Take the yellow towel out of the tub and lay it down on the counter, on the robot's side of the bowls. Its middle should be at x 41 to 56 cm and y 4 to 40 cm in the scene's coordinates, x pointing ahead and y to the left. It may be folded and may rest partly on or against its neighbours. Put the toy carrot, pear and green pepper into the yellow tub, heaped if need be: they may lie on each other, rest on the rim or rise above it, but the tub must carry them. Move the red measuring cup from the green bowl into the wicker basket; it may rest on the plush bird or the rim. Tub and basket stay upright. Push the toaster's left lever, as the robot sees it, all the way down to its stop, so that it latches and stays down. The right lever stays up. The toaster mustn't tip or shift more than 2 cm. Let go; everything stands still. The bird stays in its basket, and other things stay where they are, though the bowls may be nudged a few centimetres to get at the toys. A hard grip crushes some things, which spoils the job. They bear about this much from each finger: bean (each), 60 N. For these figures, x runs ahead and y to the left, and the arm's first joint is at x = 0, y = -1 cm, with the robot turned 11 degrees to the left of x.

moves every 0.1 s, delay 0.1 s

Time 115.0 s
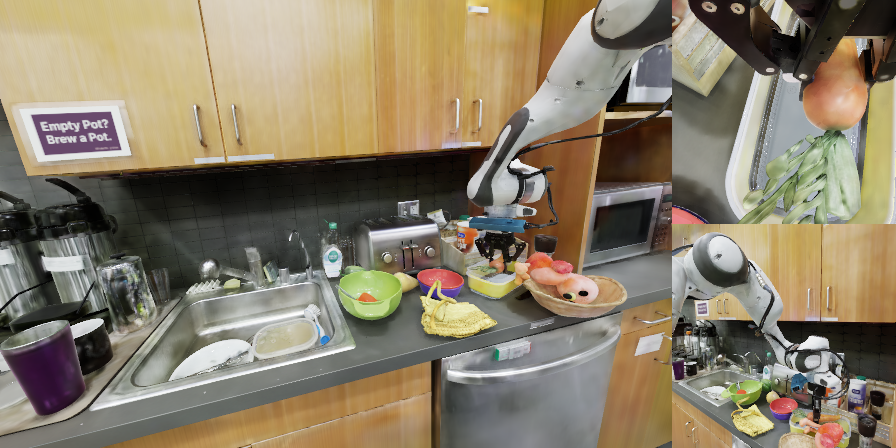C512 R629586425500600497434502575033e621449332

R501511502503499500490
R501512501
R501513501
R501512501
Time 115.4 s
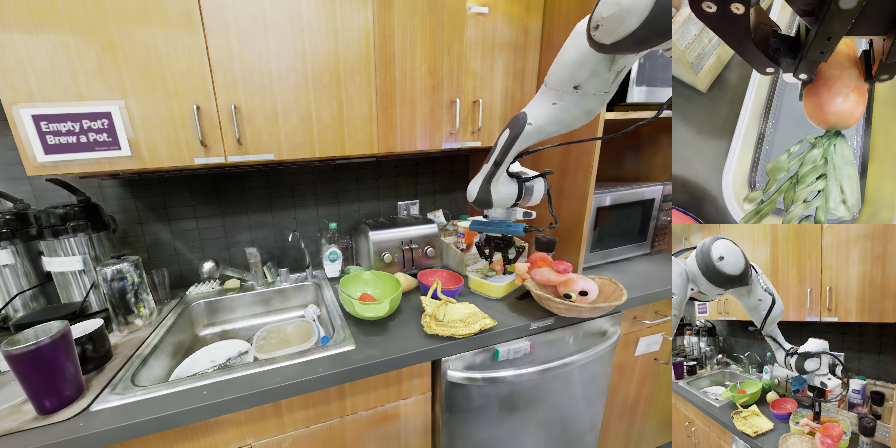C512 R629588425500600497433502575033e621450333

R501509501503500499514
R501506501503500499512
R501503501503500500512
R500502501502500500507
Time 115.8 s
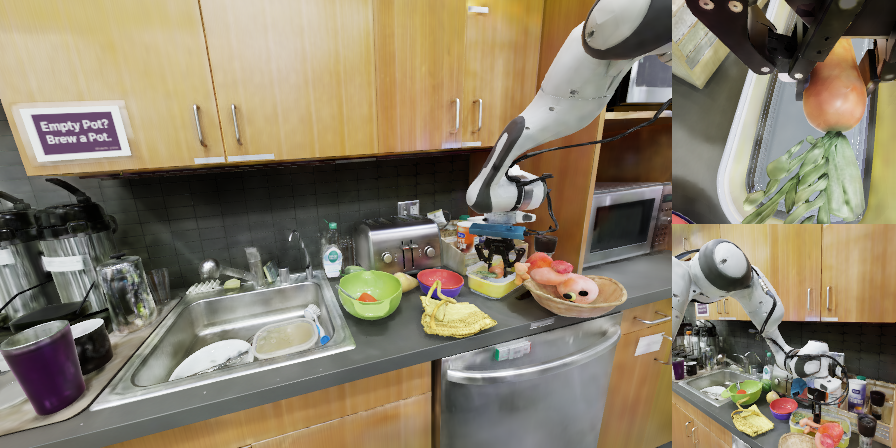C512 R629590425500600498433502574045e621451334

R500502501
R501502500
R501502499
R501502498
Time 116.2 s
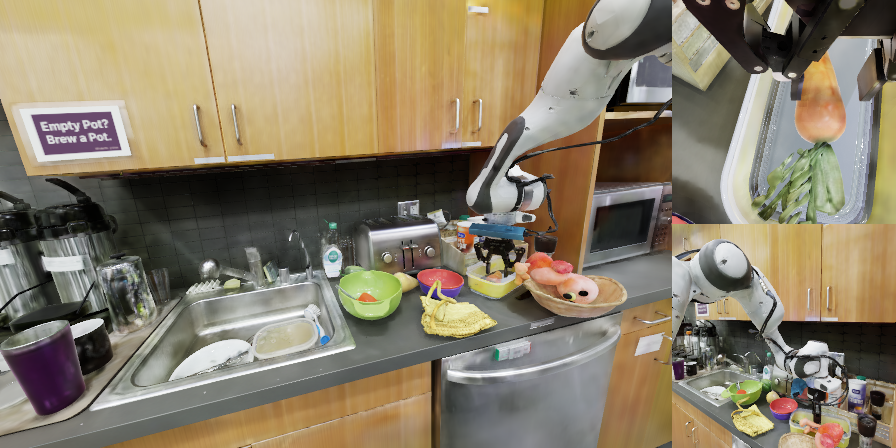C512 R629590426500600499433501575045e621451335

R500501498
hold
hold
hold
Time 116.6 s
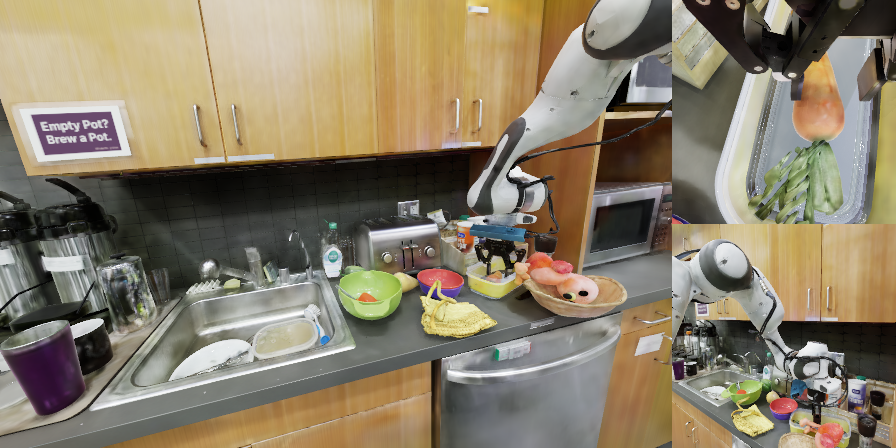C512 R629590425500600499433501574045e621450334

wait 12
R500486500
R500473500
R498453499500502500540
R496437496499503501540
R474436494500510504539
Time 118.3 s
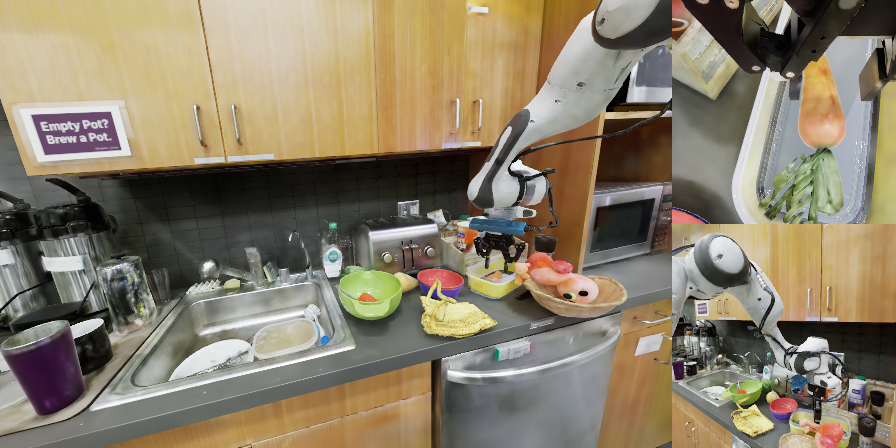C512 R628581427499600501433498574057e622447330

R452442493501517506530
R429463492501522508521
R416482490501524509511
R409497489501525510500
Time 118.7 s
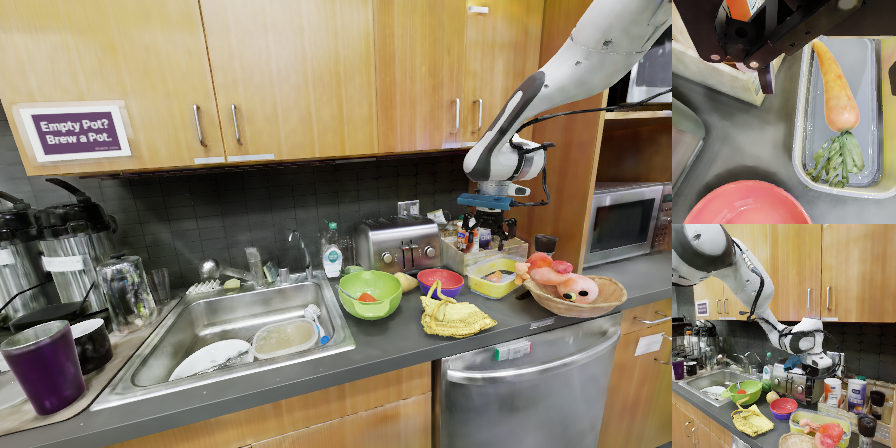C512 R611565427491599505446491584087e623442321

R409504492502526510500
R410506495502526511500
R412506497503526511500
R415512499503526511500
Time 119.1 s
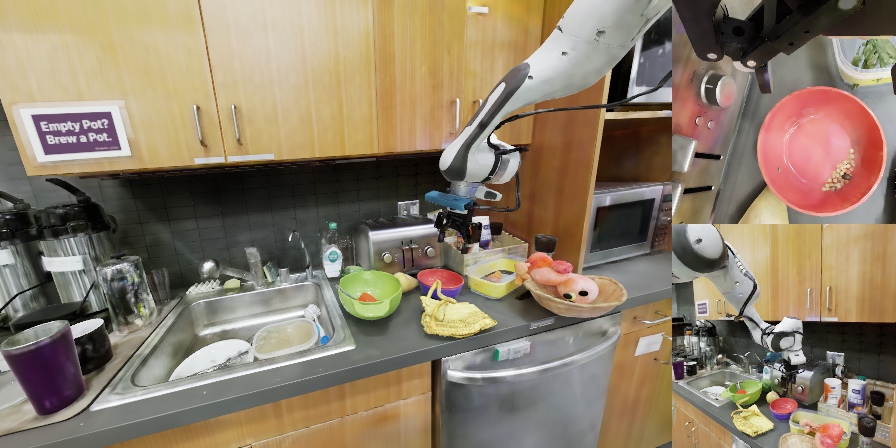C512 R582564424481597511467483593087e618441319

R417520501503527510500
R430532501502524509500
R443541502501522508500
R461541504500517506500
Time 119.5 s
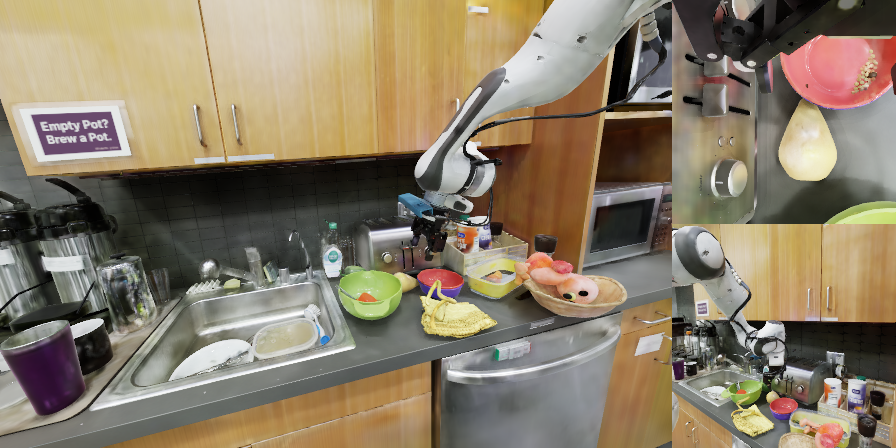C512 R559569422473594519489477597087e611444320

R473536507500514504500
R484524509500510502500
R489514509499508502500
R492508508499506501500
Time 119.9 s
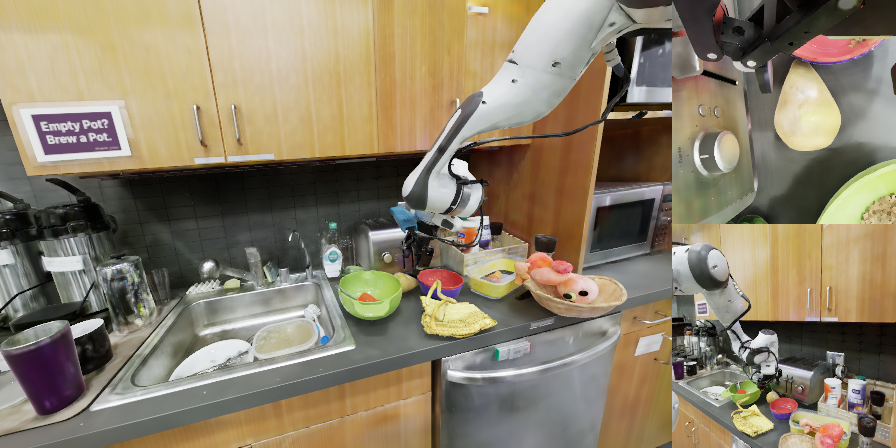C512 R554577422472594522498477597087e606447323

R493505507499505501500
R493505506499504501500
R494506506499504501500
R495507505499503500500
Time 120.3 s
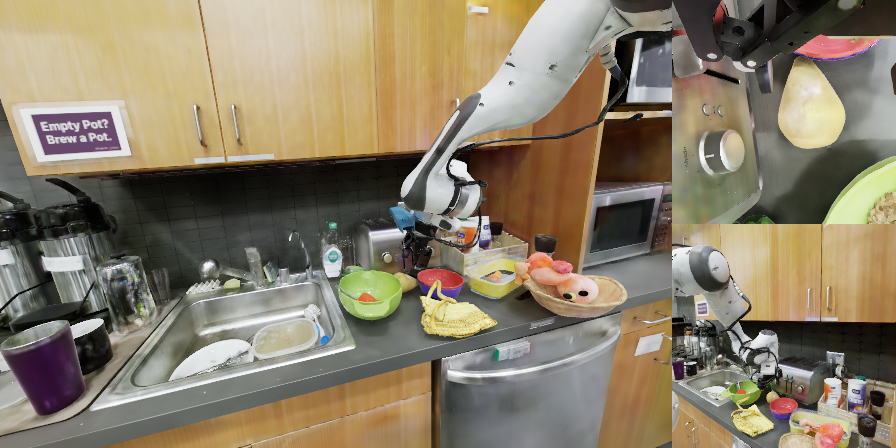C512 R553577423472593522501477597087e605448324

R496506503
R498504502
R500501502
R501499501
